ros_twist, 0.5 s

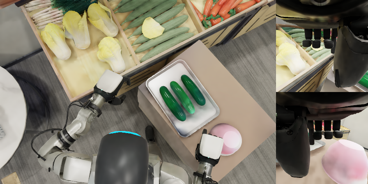R 117 -304 362, 43 23 -87, 90 -18 40, 48, tips -59 71 183, -64 136 187, -53 90 120, -71 98 115, -89 105 108. L 291 43 442, 13 -62 -78, -91 25 -35, 44, tips -27 -72 187, -29 -133 195, -30 -90 129, -51 -94 125, -70 -100 123. Camera 105 -25 1346, 20 2 -98, 9 -100 0

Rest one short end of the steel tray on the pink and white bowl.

right_twist: {linear: {x: 0.056, y: 0.017, z: -0.013}, angular: {x: -0.94, y: 0.49, z: 0.84}}
right_gripper: {position: 0.046}
right_thumb: {thumb_x: 0.000, thumb_y: 0.000, thumb_z: 0.000}
right_index: {index_x: 0.000, index_y: 0.000, index_z: 0.000}
right_middle: {middle_x: 0.000, middle_y: 0.000, middle_z: 0.000}
right_ring: {ring_x: 0.000, ring_y: 0.000, ring_z: 0.000}
right_little: {little_x: 0.000, little_y: 0.000, little_z: 0.000}
left_twist: {linear: {x: 0.000, y: 0.000, z: 0.000}, angular: {x: 0.00, y: 0.00, z: 0.00}}
left_gripper: {position: 0.051}
left_thumb: {thumb_x: 0.000, thumb_y: 0.002, thumb_z: 0.001}
left_index: {index_x: 0.000, index_y: 0.000, index_z: 0.000}
left_middle: {middle_x: 0.000, middle_y: 0.000, middle_z: 0.000}
left_ring: {ring_x: 0.000, ring_y: 0.000, ring_z: 0.000}
left_little: {little_x: 0.000, little_y: 0.000, little_z: 0.000}
